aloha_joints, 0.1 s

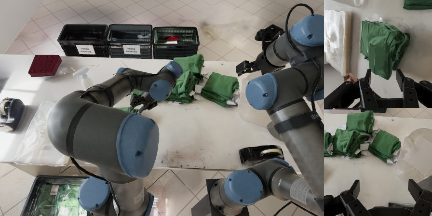R joints -73 -55 -113 -78 83 14, 371 -323 413, 43 0 -90, 2 -100 1, 88. L joints -108 -99 -113 -77 123 -34, 396 144 145, -10 60 -79, 12 -79 -61, 49. Camera -145 42 953, 56 -3 -83, -4 -100 1
[-1.893, -1.725, -1.978, -1.352, 2.140, -0.591, 0.56, -1.266, -0.956, -1.970, -1.355, 1.443, 0.245, 1.00]

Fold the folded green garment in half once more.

[-1.848, -1.635, -1.978, -1.344, 2.060, -0.510, 0.70, -1.266, -0.956, -1.970, -1.355, 1.443, 0.245, 1.00]
